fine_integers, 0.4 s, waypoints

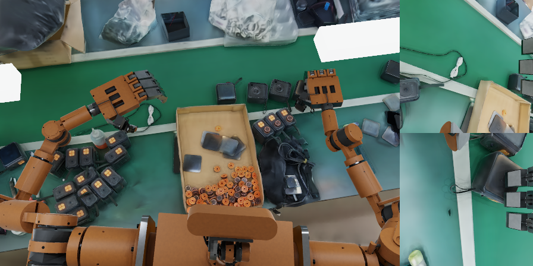R 675 -371 78, -19 -2 -98, -65 76 11, 83, tips -129 -42 140, -185 -135 128, -164 -166 126, -139 -192 113. L 491 315 220, -3 10 -99, 99 -14 -4, 114, tips -133 41 141, -208 171 111, -182 200 110, -153 225 99. Camera -46 55 1355, 39 2 -92, 6 -100 1
67523,-37080,7787,10367,-27705,-675,8257,-12939,-4225,14040,-18535,-13475,12838,-16377,-16596,12597,-13853,-19171,11293,49124,31527,22018,-23064,-19926,-688,11443,-13285,4123,14114,-20778,17080,11098,-18156,20024,11041,-15347,22533,9862

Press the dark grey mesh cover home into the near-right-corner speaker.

67546,-37065,7222,10376,-27675,-650,8187,-12924,-4231,14040,-18510,-13432,12742,-16455,-16653,12561,-13930,-19229,11254,49127,31524,22022,-23063,-19924,-684,11372,-13364,4145,14084,-20762,17068,11115,-18175,20040,11032,-15363,22549,9859
